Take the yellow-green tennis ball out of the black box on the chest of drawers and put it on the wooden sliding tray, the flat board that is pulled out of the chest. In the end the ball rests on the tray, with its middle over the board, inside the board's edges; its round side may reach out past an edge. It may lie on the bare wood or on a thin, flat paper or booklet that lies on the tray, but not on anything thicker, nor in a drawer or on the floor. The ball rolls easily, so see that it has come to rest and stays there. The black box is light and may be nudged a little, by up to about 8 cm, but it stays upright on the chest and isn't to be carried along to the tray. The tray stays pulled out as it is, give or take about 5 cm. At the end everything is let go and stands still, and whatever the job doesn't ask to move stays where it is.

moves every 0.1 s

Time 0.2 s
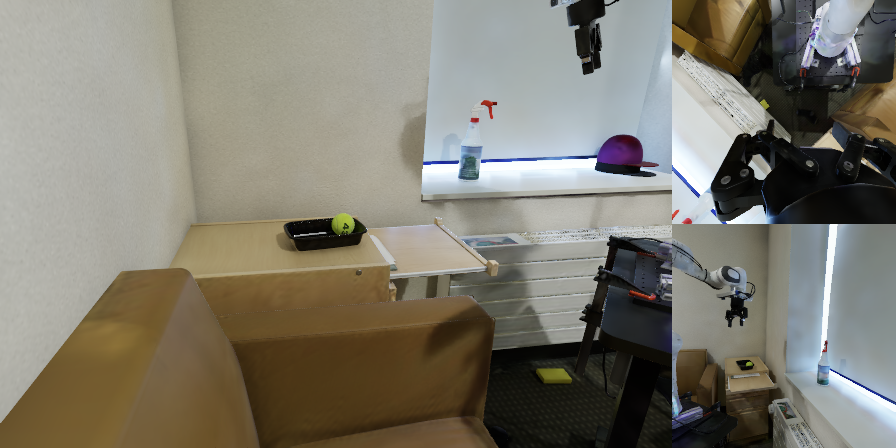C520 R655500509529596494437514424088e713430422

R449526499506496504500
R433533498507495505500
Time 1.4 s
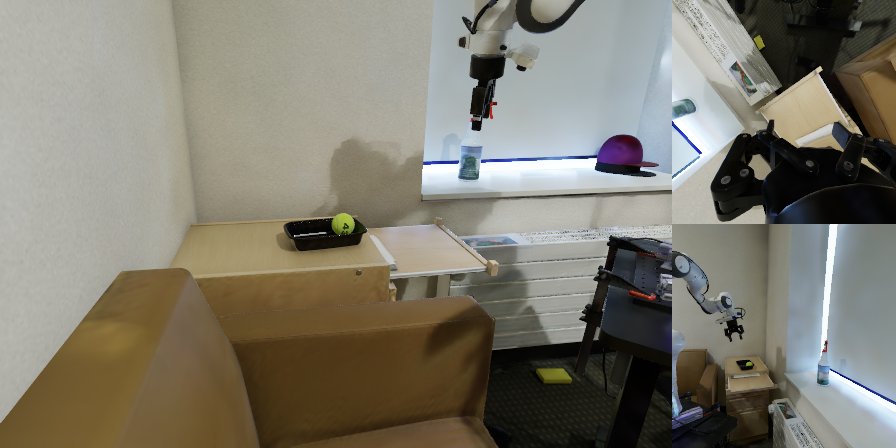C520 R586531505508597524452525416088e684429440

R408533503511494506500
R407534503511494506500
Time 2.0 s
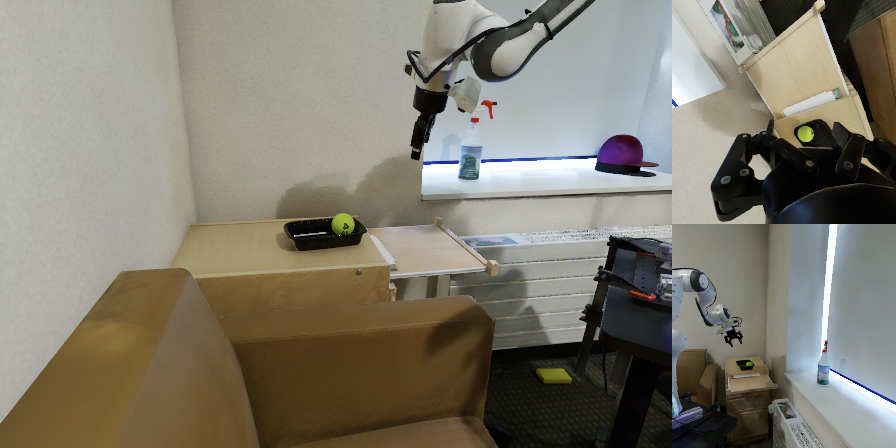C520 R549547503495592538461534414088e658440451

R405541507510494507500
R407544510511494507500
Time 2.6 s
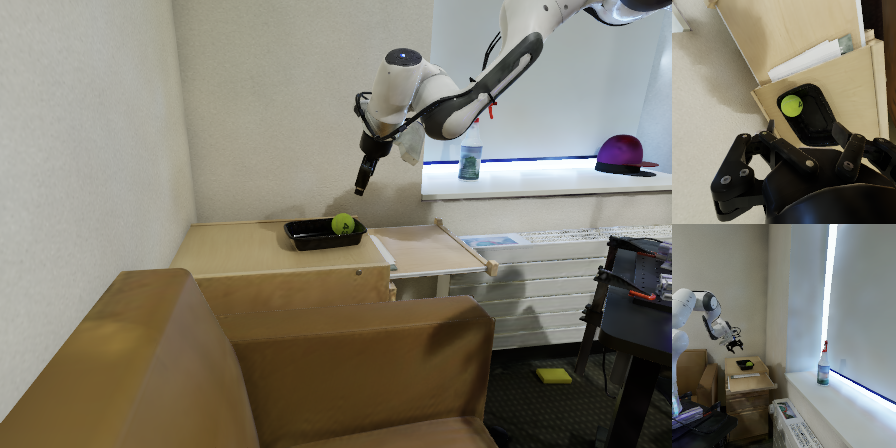C520 R514569504482585549468542415088e633465455

R434551520509496507500
R449541519507497505500
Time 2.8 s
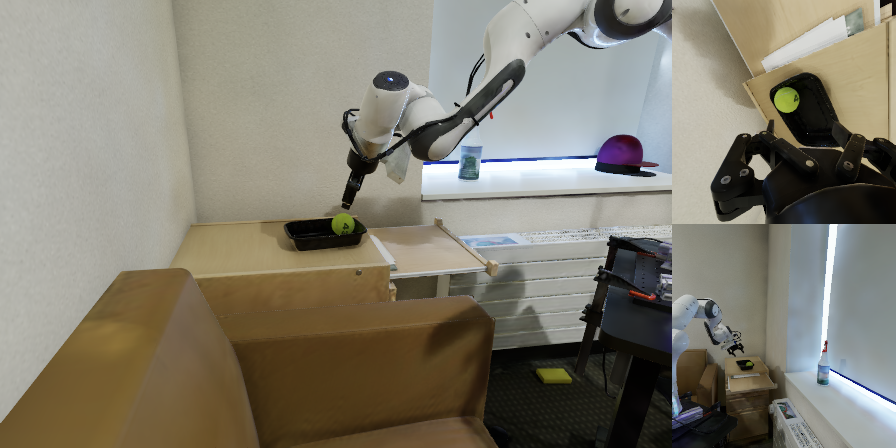C520 R507577506480584551469544416088e627475455

R459532518505499504500
R469520515504499504500
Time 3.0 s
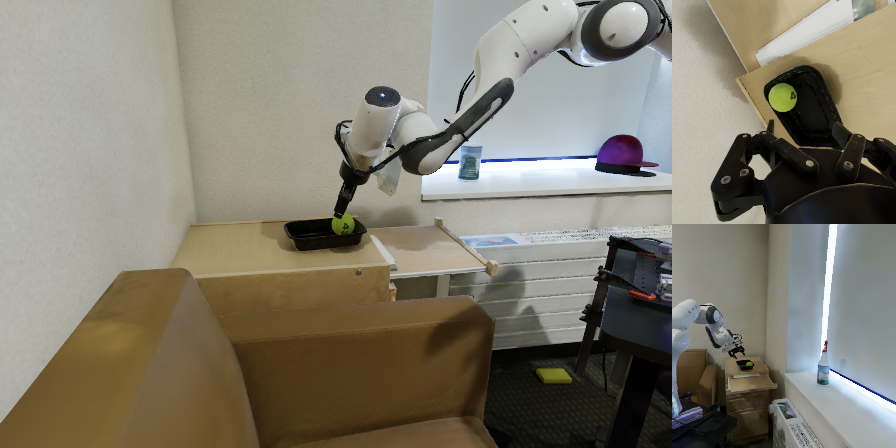C520 R502583508479583552468544416088e624483456

R476511513504499503500
R483504510503499502500
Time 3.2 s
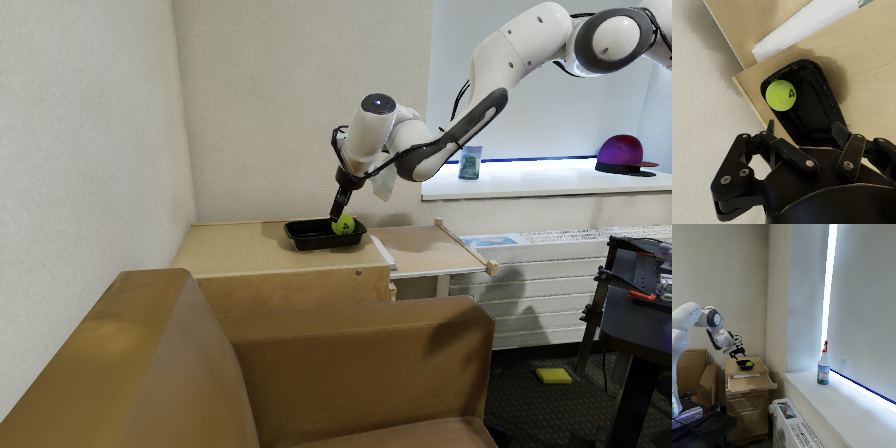C520 R500585509478582552467544416088e623487457

R488499507503499501500
R491497505503499501500
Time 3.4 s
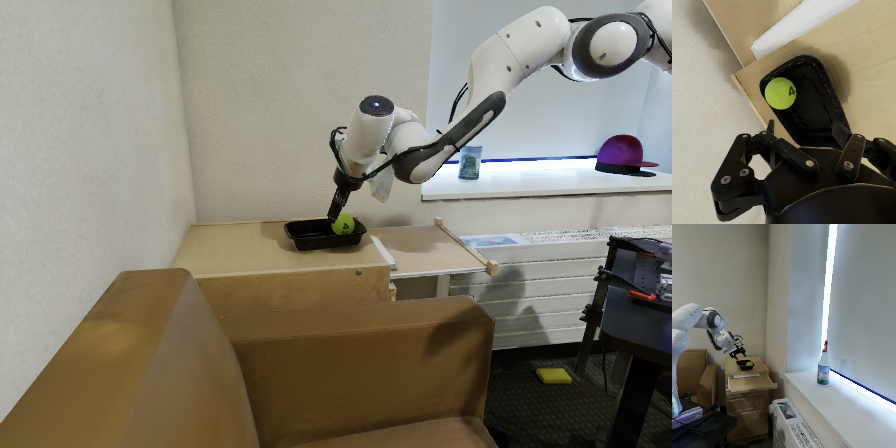C520 R499586510477582552467544417088e622489457

R493496504503499500500
R495497504503499500500
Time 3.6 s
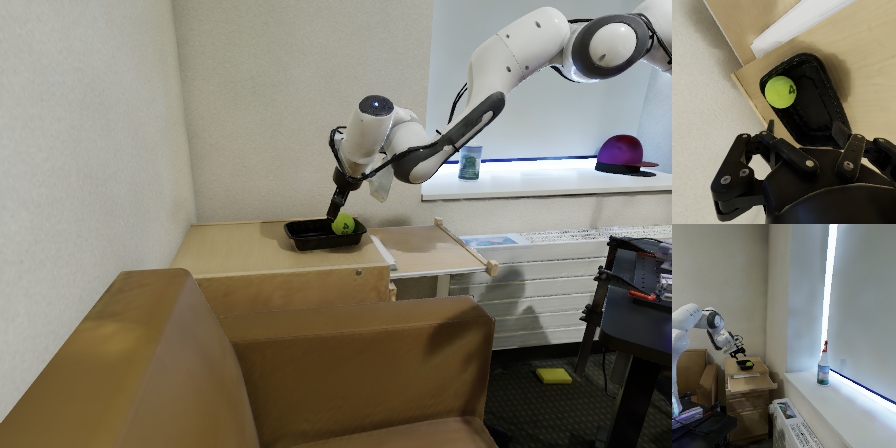C520 R498585510477582553467544417088e622489457

R496497504503499500500
R497498503
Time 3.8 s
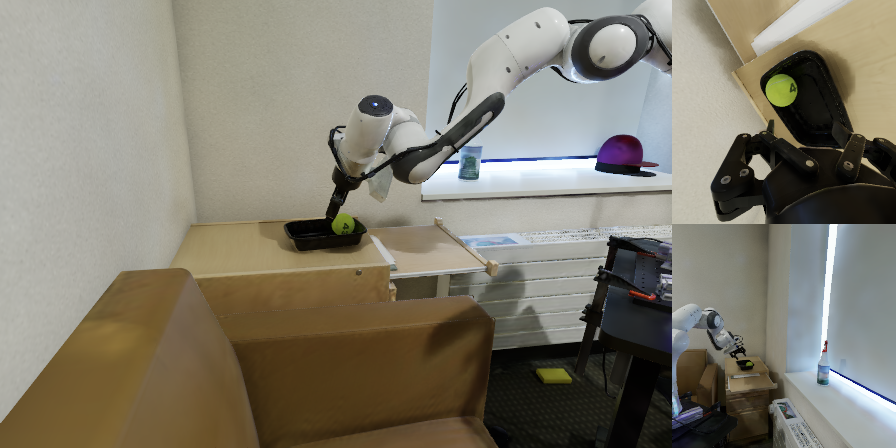C520 R498585510476581553467545417088e622489456

R498499502
hold
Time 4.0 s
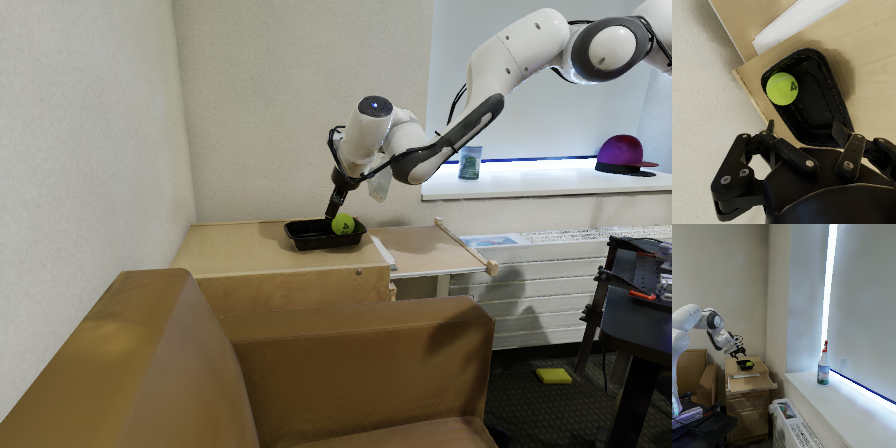C520 R497585510476581554467546417088e622490456

hold
hold
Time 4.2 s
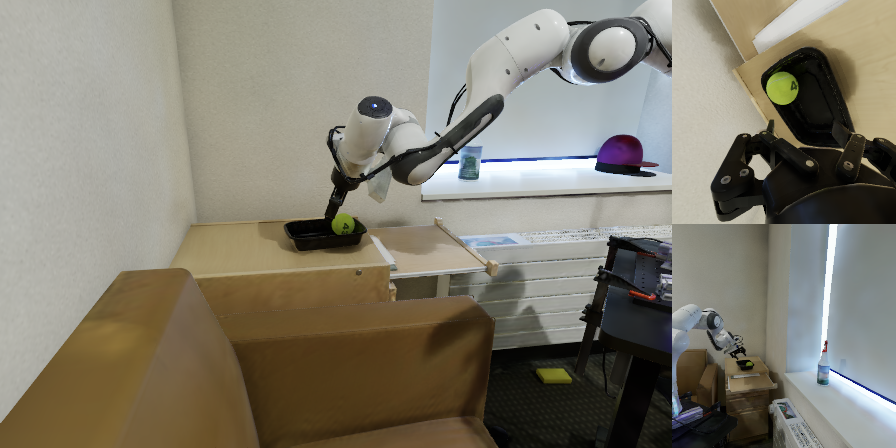C520 R497585511476580554468546417088e621490456

hold
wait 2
R504499509
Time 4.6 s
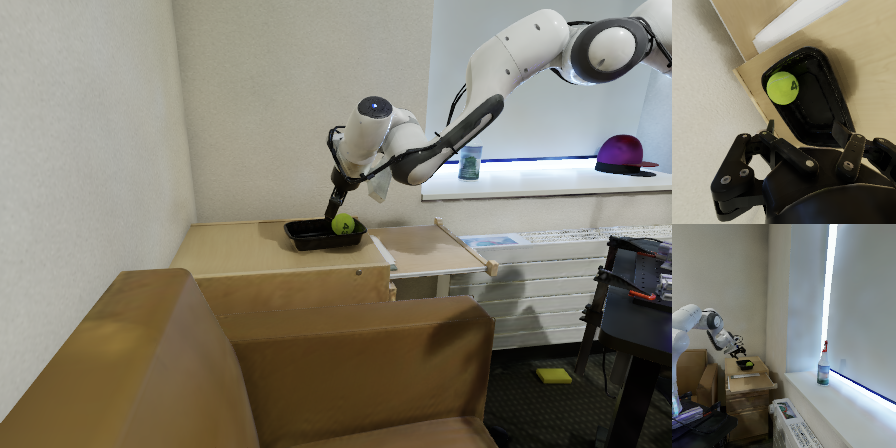C520 R497585511476580554468546417088e622490456

R507498518
R510506528
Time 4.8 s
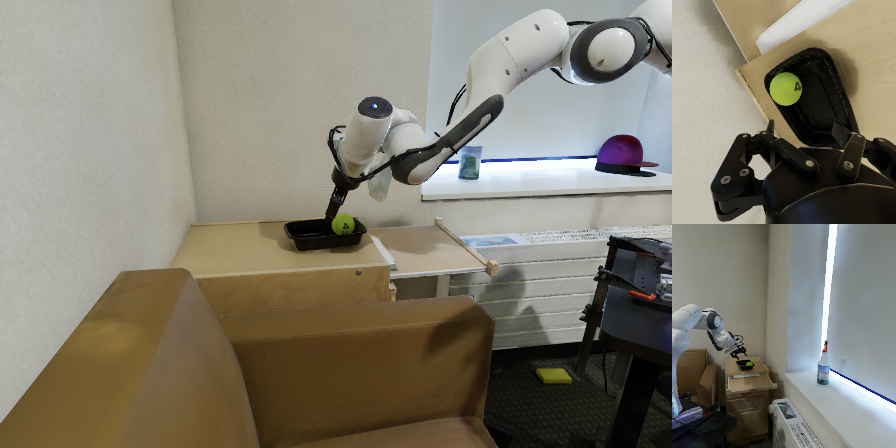C520 R498585513477580555467547418088e622490457

R511514533
R511527532
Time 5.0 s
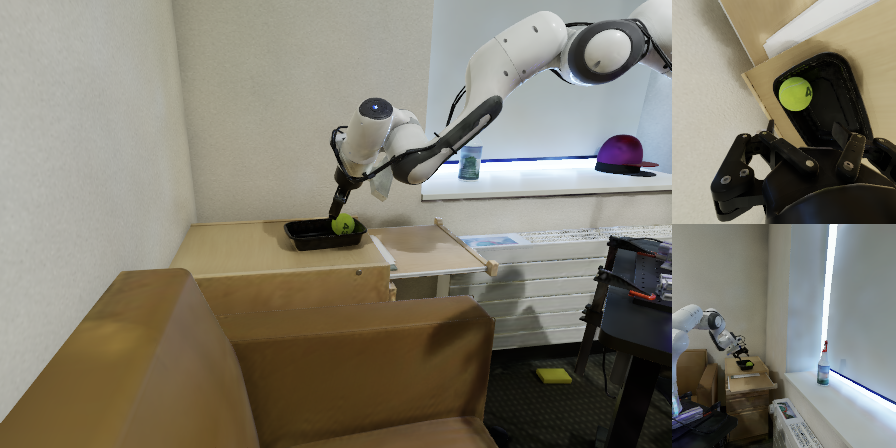C520 R500586519478580556467548419088e622491459

R508537528
R504539521498498502500
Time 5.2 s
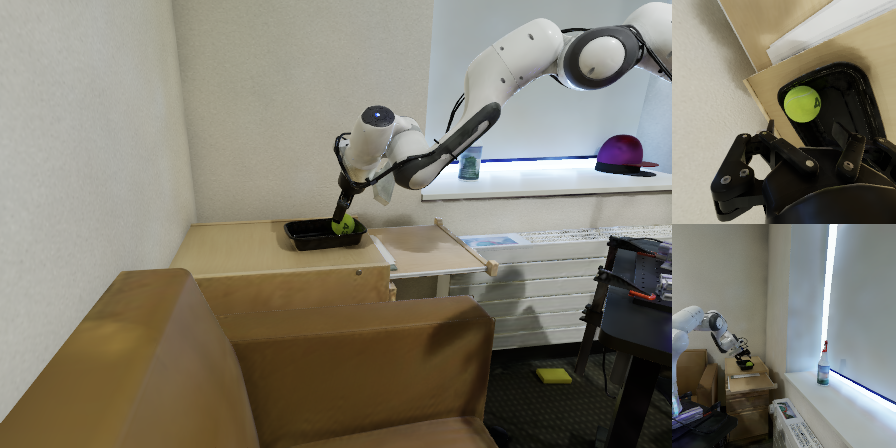C520 R503592523479580556467548419088e622494461

R501537517498498502500
R497528512499498503500
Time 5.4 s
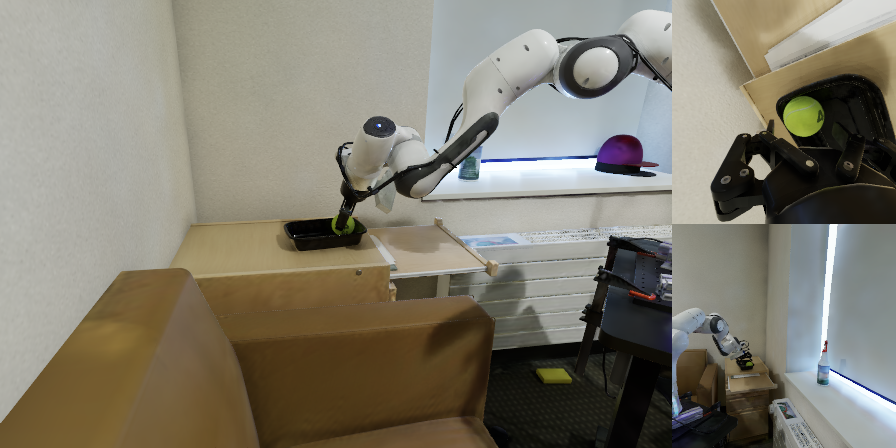C520 R504598526480581555468548418088e622498462

R495521510499498503500
R494513507499498503500
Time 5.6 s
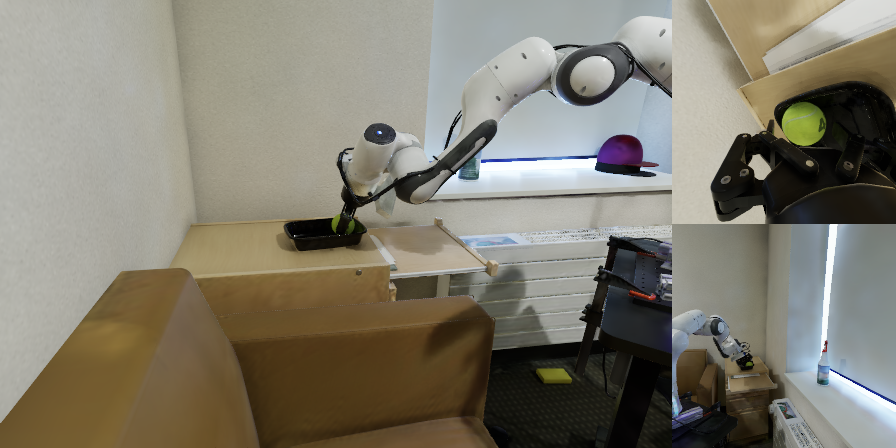C520 R505601527479581555468548418088e622500463

R494508505499498503500
R495505504499498503500
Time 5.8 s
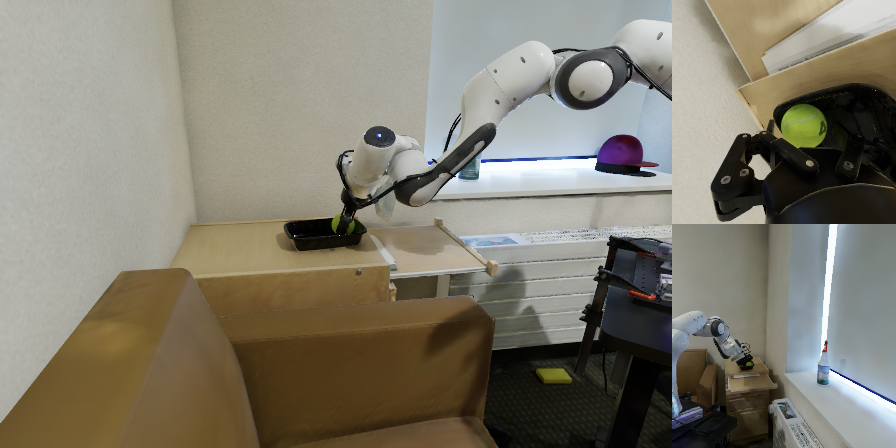C520 R504602527479581555468548418088e622502463

R495503503499498503500
R496502502499498503500
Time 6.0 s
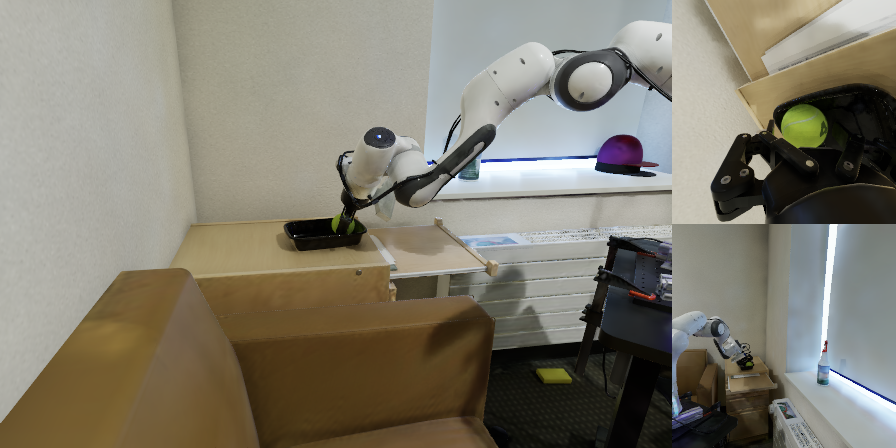C520 R504602528479580555468548418088e622502463

R496501501498498503500
R496501501498499503500
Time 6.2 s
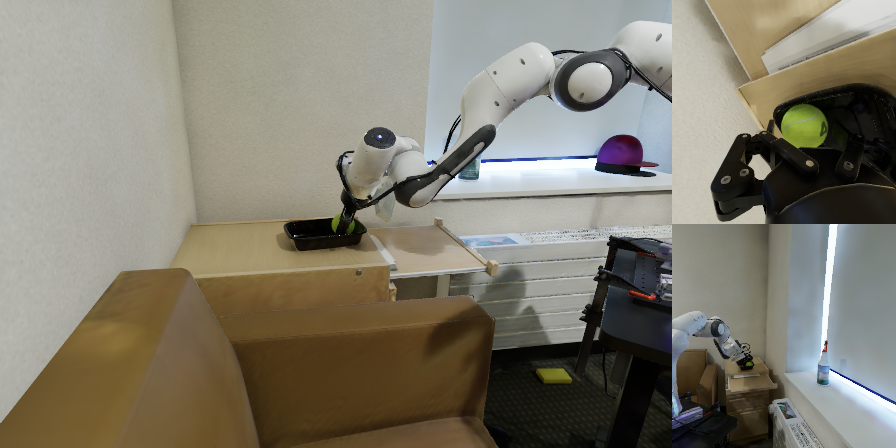C520 R504602528479580555468548418088e622503463

R497501501498499502500
R497502501498499502460
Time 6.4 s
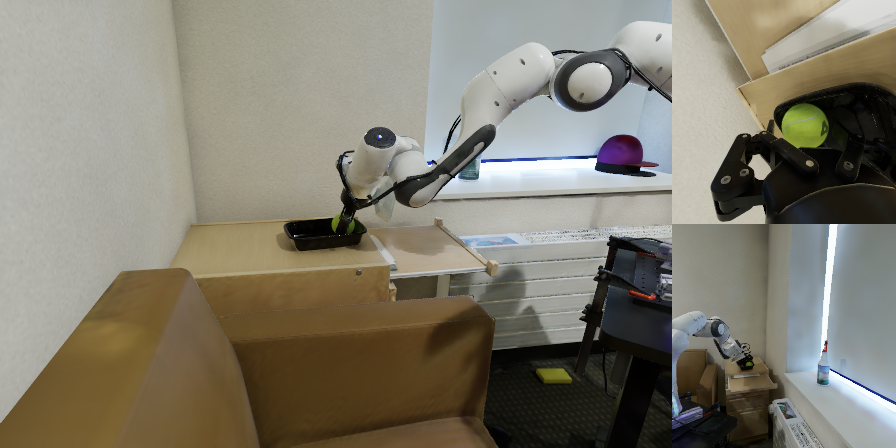C520 R504602528478580555468548418087e622503463

R497502500498499502460
R498502500498499502460
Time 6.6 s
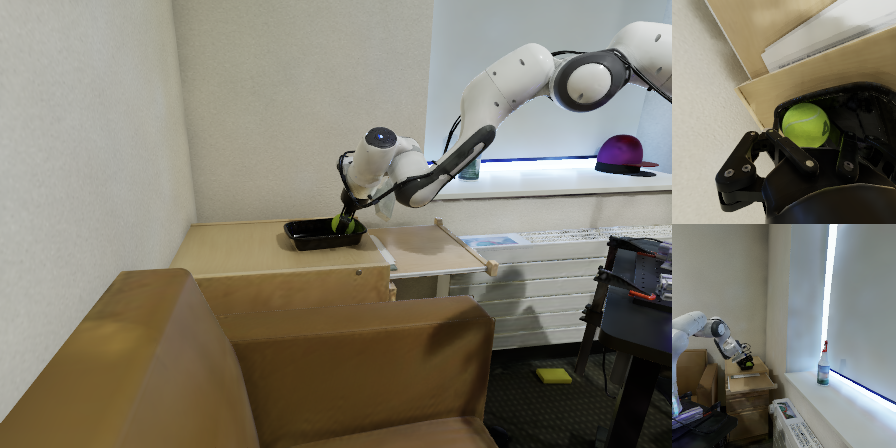C520 R504602528477580555468547418071e622503464

R498502499499500501460
R499501499499500500460
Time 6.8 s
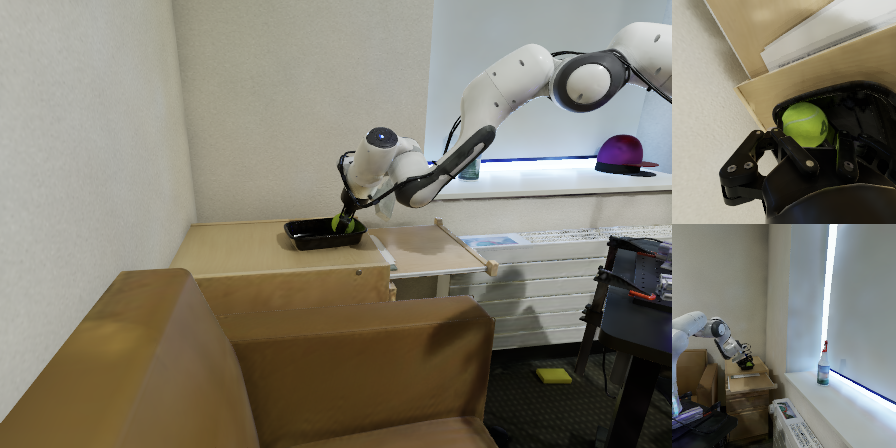C520 R503602529476580554468546417065e622503464

R500502498499500500460
R499495497499500500460
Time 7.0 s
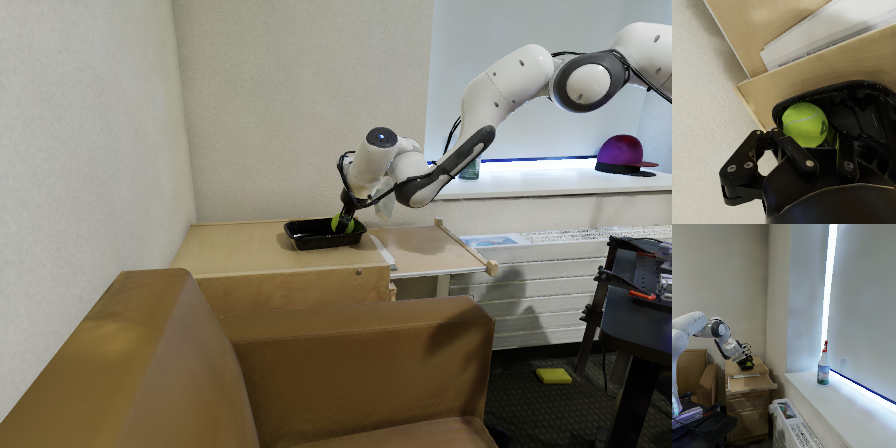C520 R503602529476581554468546417065e622503464

R499489496
R497478495
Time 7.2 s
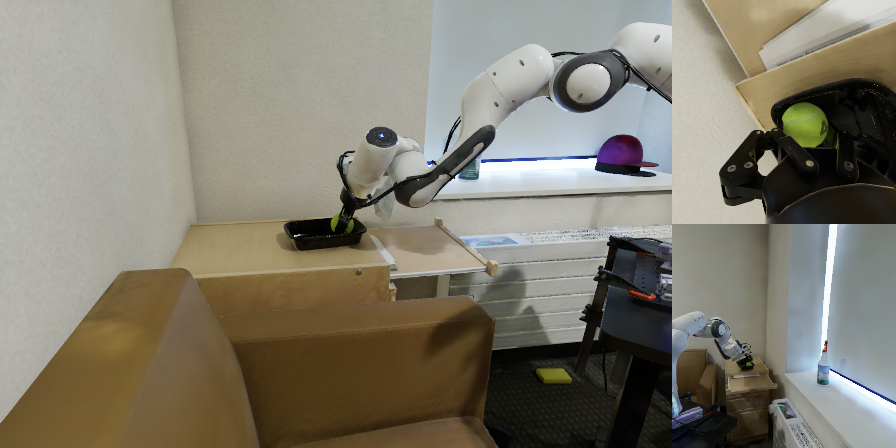C520 R502602528475581554468546417065e622503464

R497468495
R499461497
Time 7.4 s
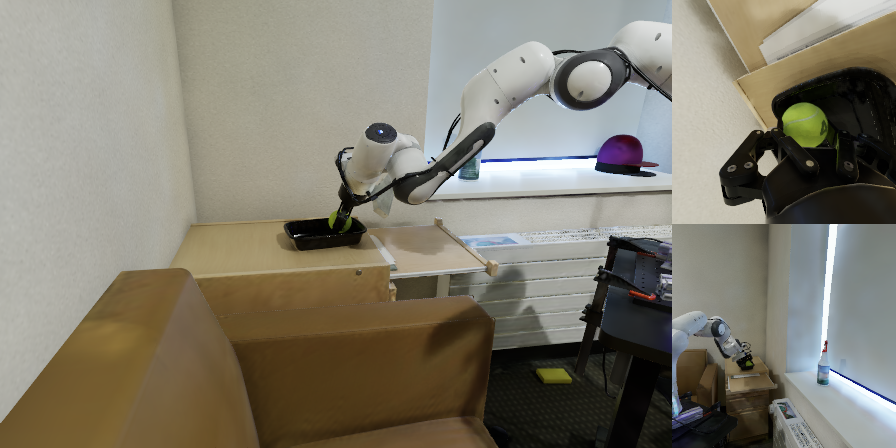C520 R500598527474580554468545417065e622502464

R503459498
R509464498500502497490
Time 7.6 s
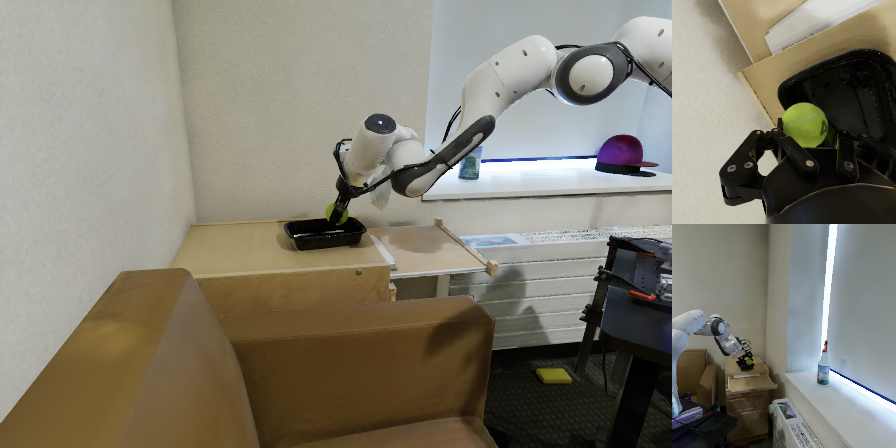C520 R498593528472579554468545417065e622499464

R513470497499502496490
R515477496499503496490
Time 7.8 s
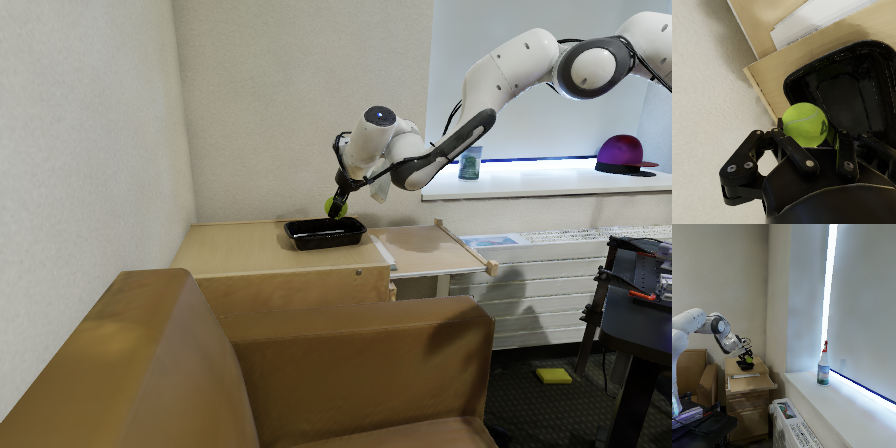C520 R498589528472579554468546417065e623497464

R515482496499503495490
R515487496499503496490
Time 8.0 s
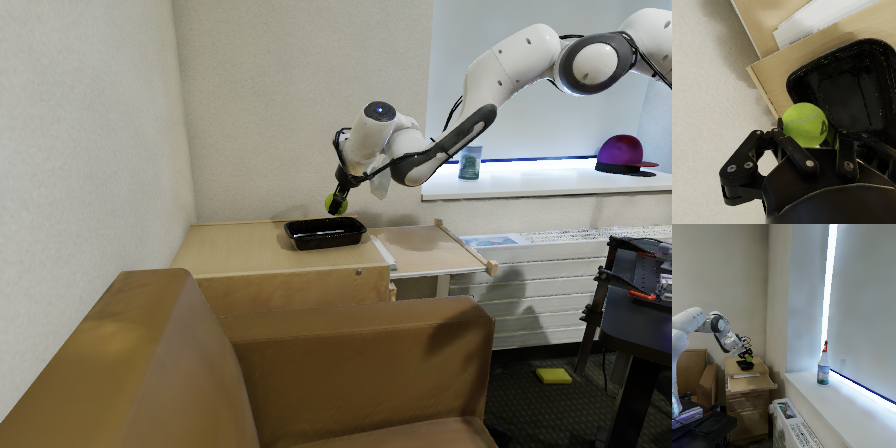C520 R498587528472579555468546417065e623495464

R514489496498502496490
R514491496498502496490
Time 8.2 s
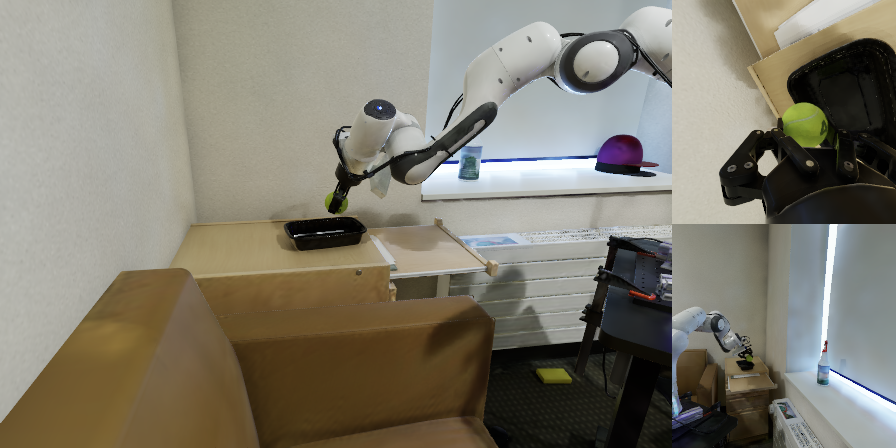C520 R498586528473579554468546417065e623495464

R514492496499502496490
R514493497499502496490
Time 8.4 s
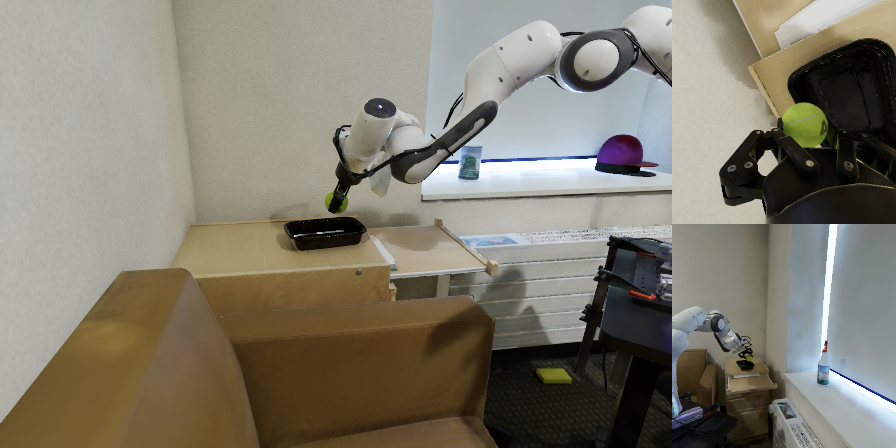C520 R499585528473579554468546417065e623494464

R513494496499503496490
R513495497499503496490
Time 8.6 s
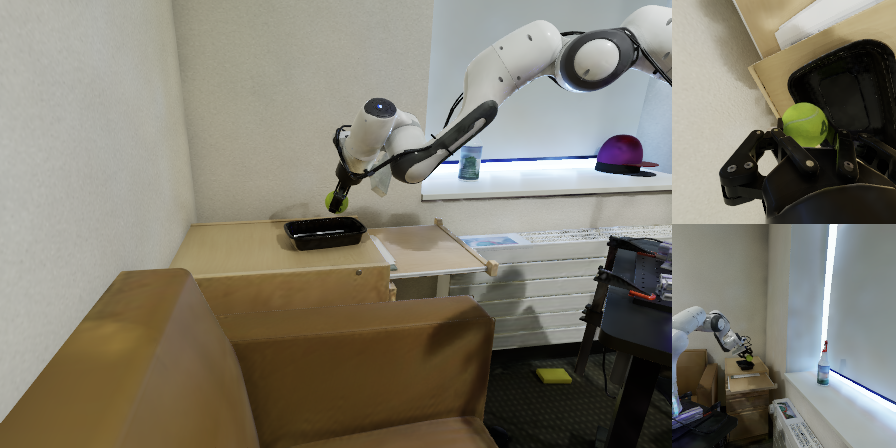C520 R499585528473580554468546417065e623494464

R513495497499503496490
R511495496499502497490
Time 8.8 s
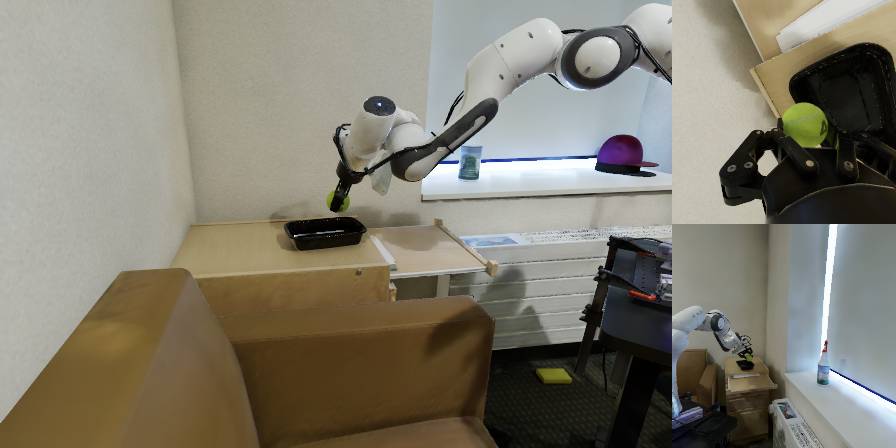C520 R500584528475580554468546417065e624492464

R509497496
R506499497
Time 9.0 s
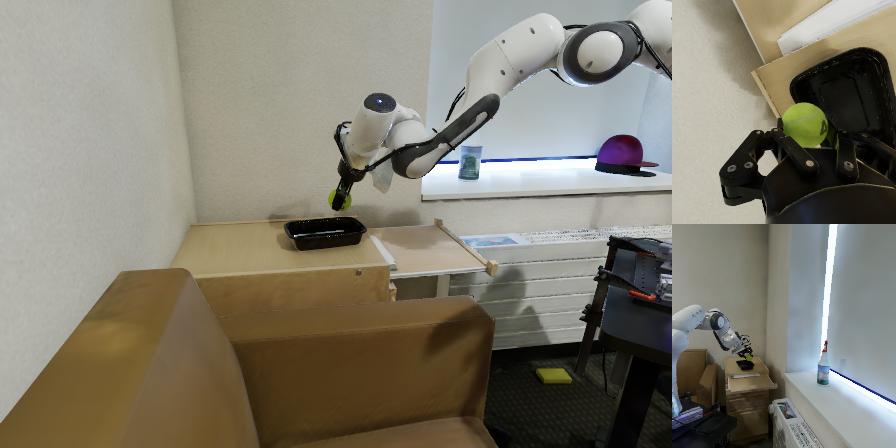C520 R501584527476581554468546417065e624491463

R503501498
R501502500
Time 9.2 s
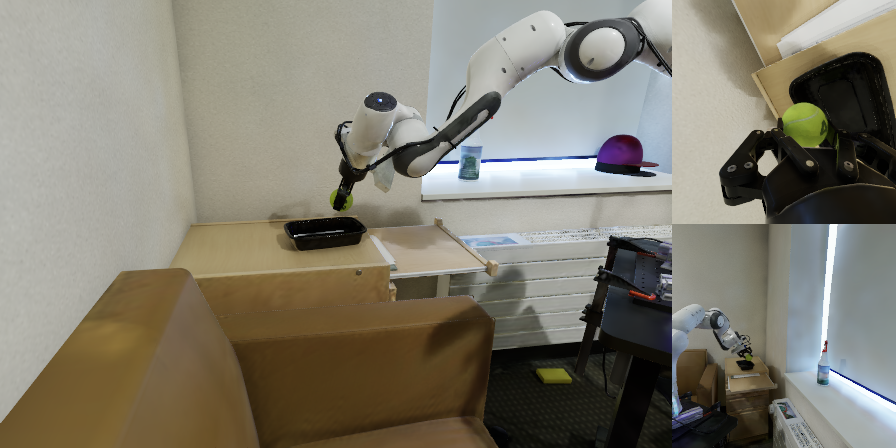C520 R502584527477581554468546417065e624490463

R499502501
R498501502
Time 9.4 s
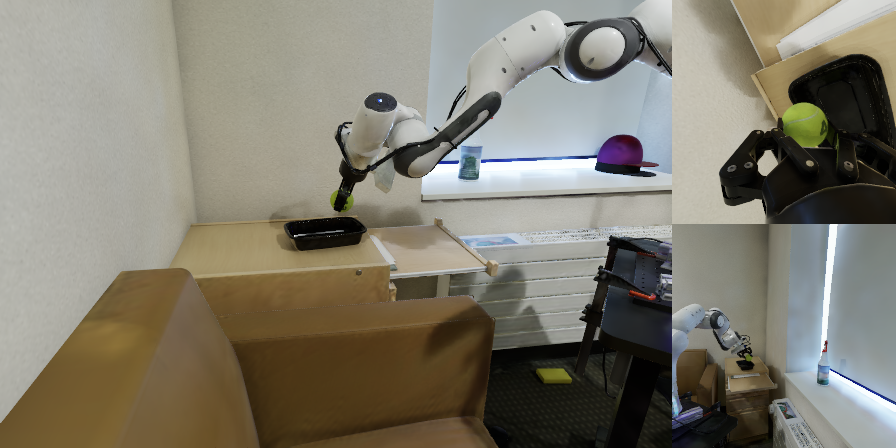C520 R502584526477581554468546417065e624489463

R498500502
R497500502
R497500502
R497500502
R497500502
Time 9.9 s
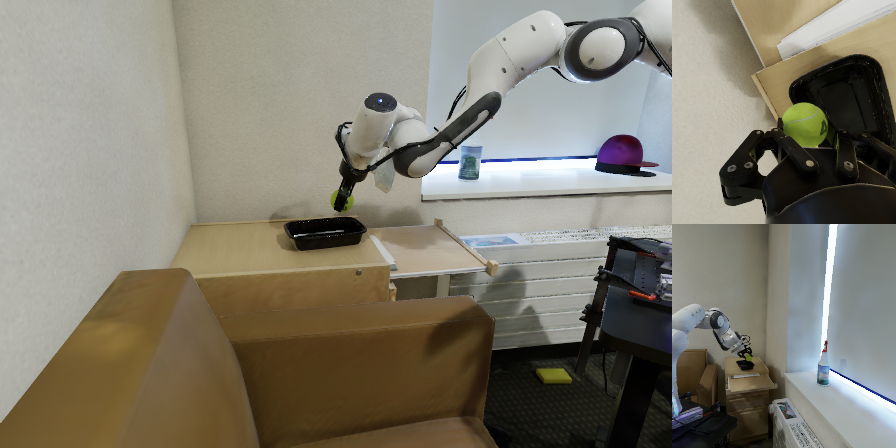C520 R503584527477581554468546417065e624489463

R497500501
R497500501
R506498501
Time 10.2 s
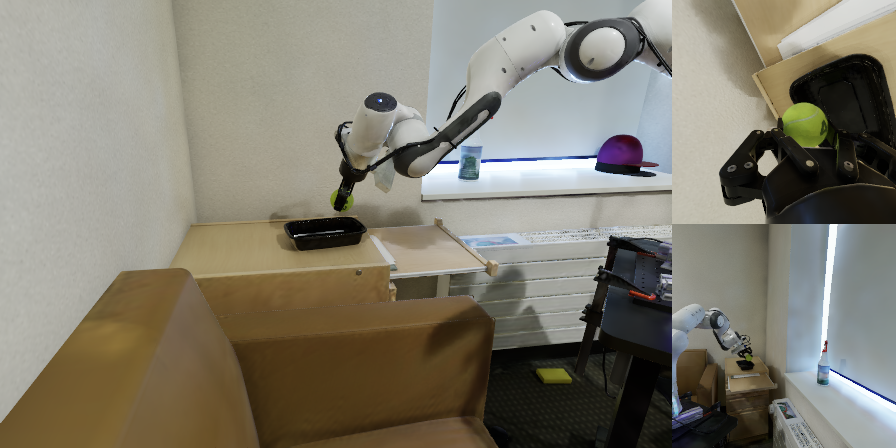C520 R503584527477581554468546417065e624489463

R515497501
R531496501495501499490
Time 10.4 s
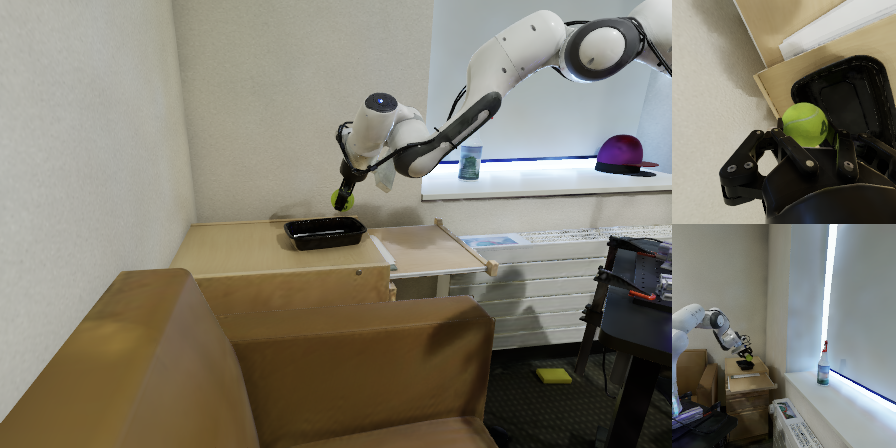C520 R504584528477581554468546417065e624488463

R546495500490502497490
R563496499485502496490
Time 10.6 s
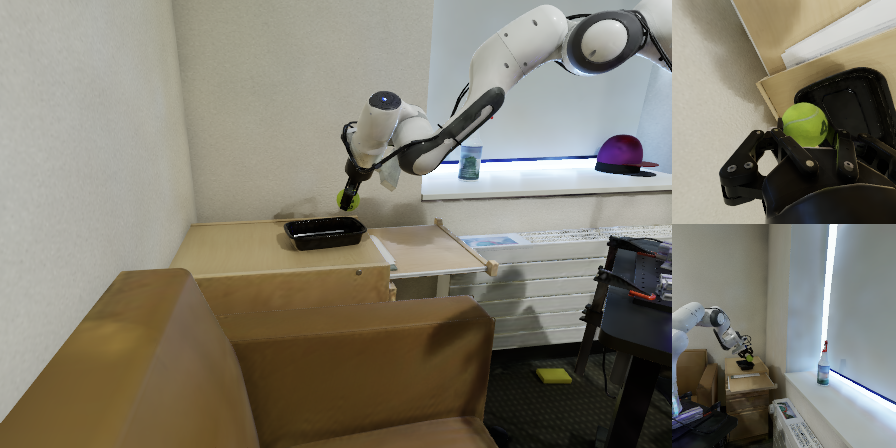C520 R509584529480583552467544417065e626484465

R575498496481502495490
R581503493479501494490
